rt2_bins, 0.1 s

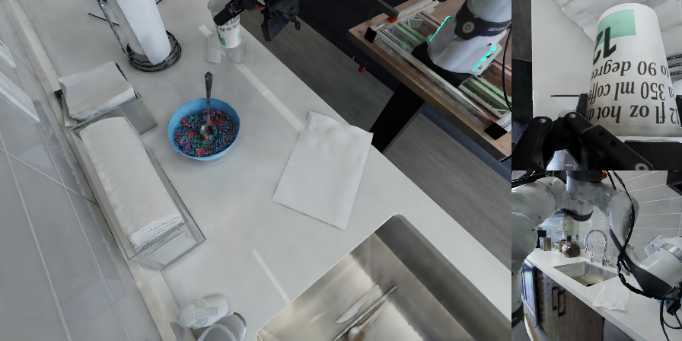R 516 -422 294, 25 -70 -66, 93 36 -2, 81. Camera 837 218 739, -24 -37 -90, -83 55 0

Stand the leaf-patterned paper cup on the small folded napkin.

0 128 126 127 128 128 129 18
